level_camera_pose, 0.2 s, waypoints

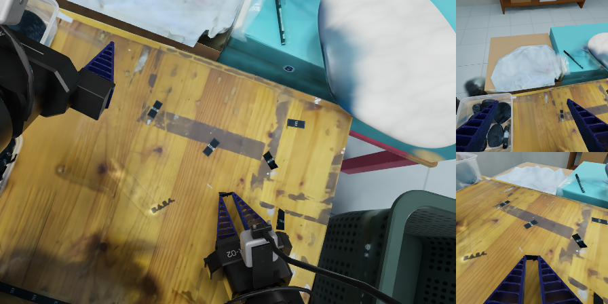R 136 686 8, -24 47 85, 96 1 27, 19. L -79 467 181, 35 60 72, 90 -1 -43, 103. Camera 704, 19 97 12, 98 -19 0
R534672252476547585596501527019 L480617295535560572590499457103

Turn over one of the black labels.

R535672252477547585596500526017
